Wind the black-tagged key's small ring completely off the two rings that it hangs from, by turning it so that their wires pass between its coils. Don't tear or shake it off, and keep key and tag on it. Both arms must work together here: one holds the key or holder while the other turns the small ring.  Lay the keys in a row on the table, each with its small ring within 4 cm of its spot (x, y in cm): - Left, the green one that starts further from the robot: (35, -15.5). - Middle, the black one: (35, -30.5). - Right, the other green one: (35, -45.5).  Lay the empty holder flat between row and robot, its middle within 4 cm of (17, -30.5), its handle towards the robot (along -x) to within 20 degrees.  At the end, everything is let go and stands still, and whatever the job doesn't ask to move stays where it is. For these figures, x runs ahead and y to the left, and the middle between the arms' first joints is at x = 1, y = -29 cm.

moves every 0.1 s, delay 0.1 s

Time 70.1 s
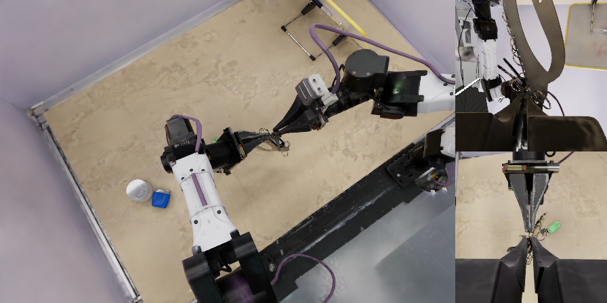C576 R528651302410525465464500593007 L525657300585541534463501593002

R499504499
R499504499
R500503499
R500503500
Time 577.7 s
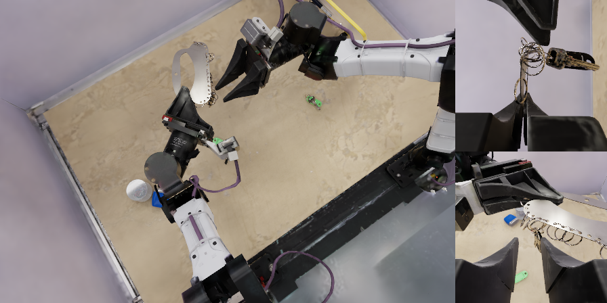C576 R498642321415498448448502585029 L482640322537495593506600503002

R492516505501506498500
R493517505501506498500
R493517505501506498500
R494512505501505499500
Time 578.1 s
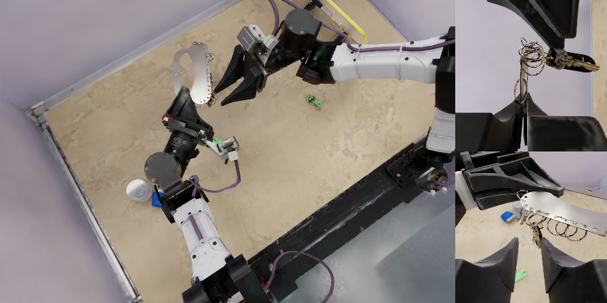C576 R496645320414500450450502586029 L482640322537495593506600503002

R493508504501504499500
R493504504501504500500
R492502502501503500500
R491501502
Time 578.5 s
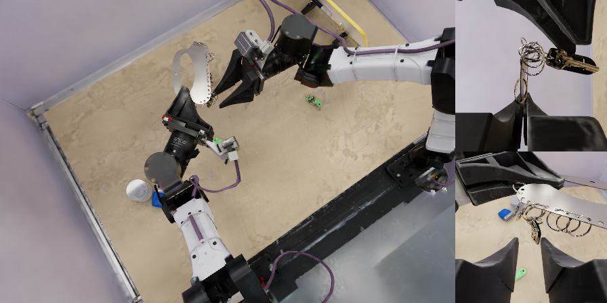C576 R495649320413501452452502587029 L482640322537495593506600503002

R490500501
R489498502
R489495502500503501500
R488491503501503502500
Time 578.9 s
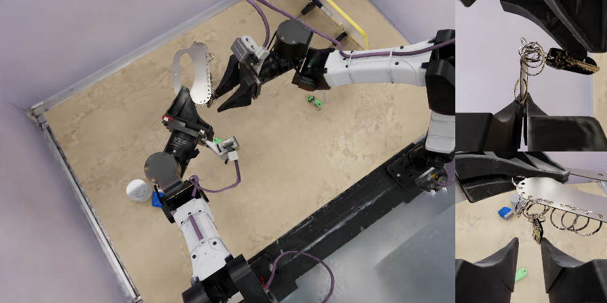C576 R494652319413503452452503588029 L482640322537495593506600503002

R490489504501503502500
R492489505501502502500
R494490506501502502500
R494491506
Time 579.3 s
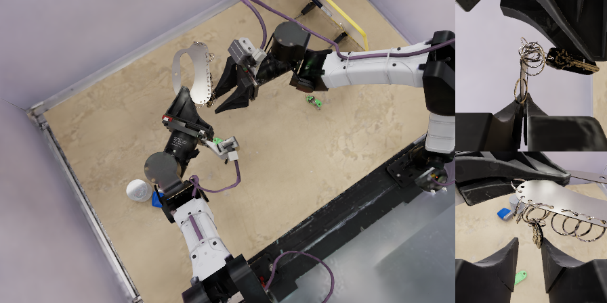C576 R493651318412502452452503588029 L482640322537495593506600503002

R494491506
R494491506
R496492505
R498496504
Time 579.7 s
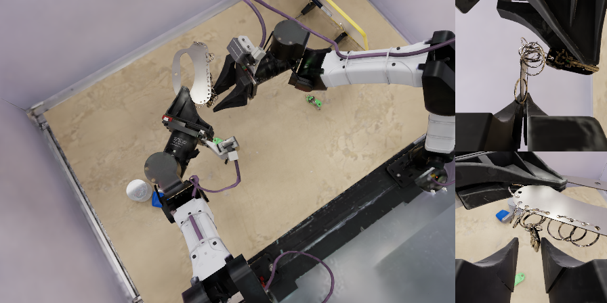C576 R492650319412501452452502588029 L482640322537495593506600503002

R499500503
hold
hold
hold
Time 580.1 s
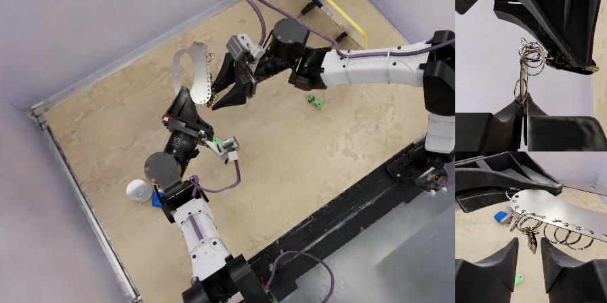C576 R491649319412501453453502588029 L482640322537495593506600503002

hold
R500499501
hold
R500499501
R500498501
R500498501500500500471
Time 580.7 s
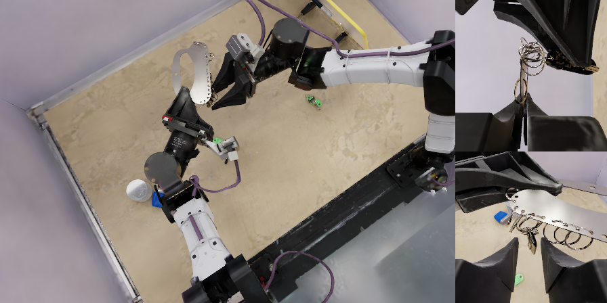C576 R491649319412502453453502588029 L482639322537495593506600503002

R499498500500500500471
R500498500500500501482
hold
hold
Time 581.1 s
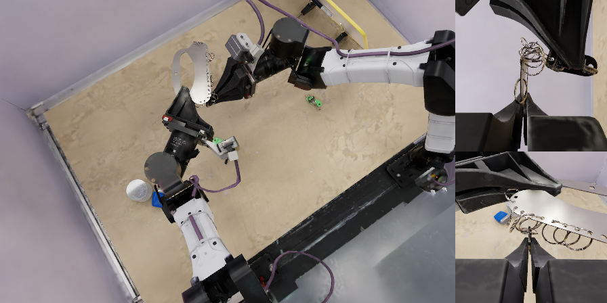C576 R491649320412502453453502588003 L482639322537495593506600503002

hold
hold
hold
hold
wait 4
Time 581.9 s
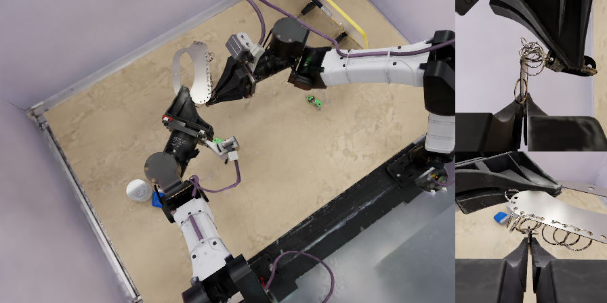C576 R491649320412501453453501588004 L482639322537495593506600503002

hold
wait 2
L498503500
L495504499
L494505499
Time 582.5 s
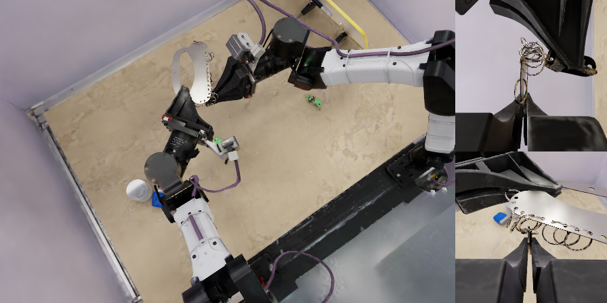C576 R491648320412501453453501588004 L482639322537495593506600503002

L492506500
L490507499
L489507499
L491506499
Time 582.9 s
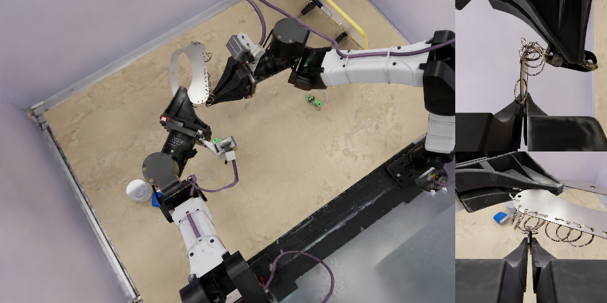C576 R491649320412501453453501588004 L480640322537495593506600503002

L492505499
L493504499
L493503498
L494501498
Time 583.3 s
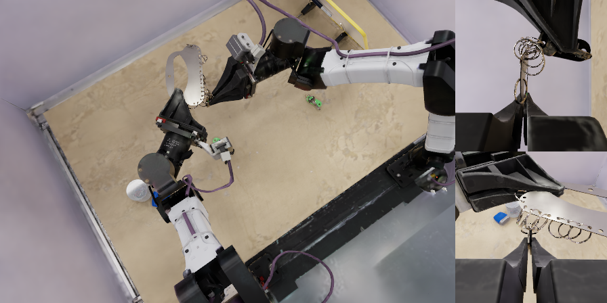C576 R491649320412501453453501588004 L478642322536496593506600502002

L495499499
L496497499
L497497499
L497497499
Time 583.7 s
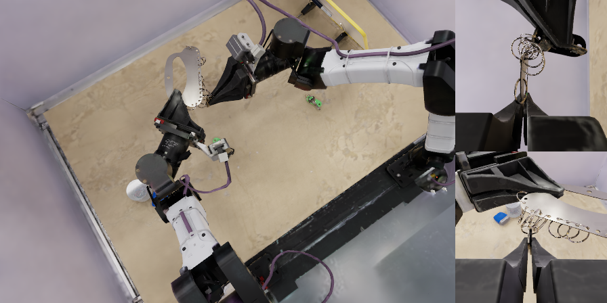C576 R491649320412501453453501588004 L477643322537496593506600502002

L497497499
L497497499
L497497499
L498498500
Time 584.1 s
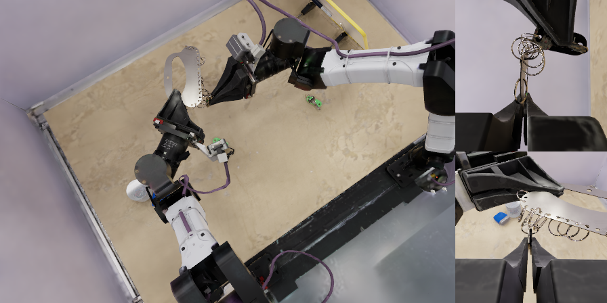C576 R491649320412501453453501588004 L476643322537496593506600502002

L498498500
L498499500
hold
hold
